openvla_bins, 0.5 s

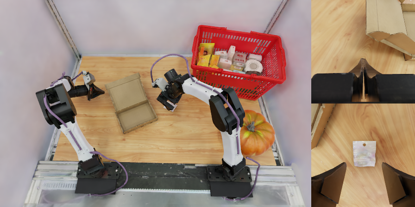R 86 -2 1043, -31 30 90, 50 -75 43, 76. L -296 -66 1051, 85 -19 49, 44 76 -47, 0. Camera 952, -2 -50 -87

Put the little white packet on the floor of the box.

125 134 141 128 127 128 184 128 128 128 128 128 128 0
